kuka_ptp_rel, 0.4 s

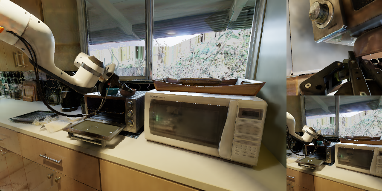R joints -10 13 6 -101 -67 155 91, 785 -87 294, 71 -42 -56, 60 79 17, 5. Camera 128 -546 411, 86 48 -18, 49 -87 0

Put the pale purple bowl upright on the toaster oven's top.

GRIP(0.2)
